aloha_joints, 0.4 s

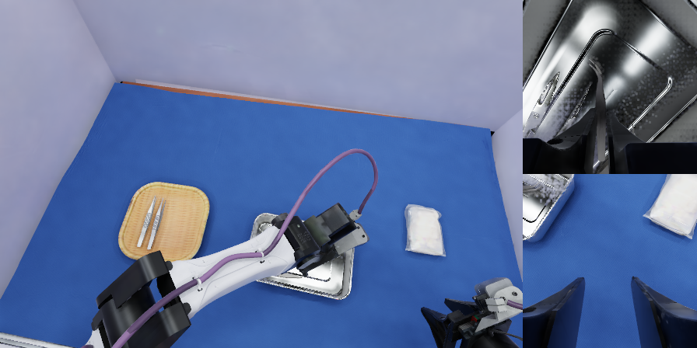R joints -30 48 33 -35 -46 -39, 237 -316 142, 74 40 -54, 47 -88 0, 44. L joints -51 131 102 -38 3 6, 312 -83 19, 19 -32 -93, -84 -54 1, 9. Camera 143 -1 749, 45 7 -89, 17 -99 0
[-0.886, 2.291, 1.781, -0.669, 0.048, 0.111, 0.10, -0.520, 0.832, 0.584, -0.606, -0.800, -0.685, 0.51]

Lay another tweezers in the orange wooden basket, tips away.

[-0.886, 2.219, 1.818, -0.759, 0.040, 0.103, 0.00, -0.520, 0.832, 0.584, -0.606, -0.800, -0.685, 0.50]
